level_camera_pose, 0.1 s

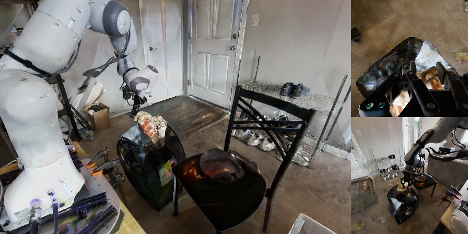R -286 505 1031, -48 86 17, -6 -22 97, 40. Camera 483, -1 46 89, 100 2 0
R428626508452586517494478597040

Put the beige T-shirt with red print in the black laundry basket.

R424623504450585517492476597013
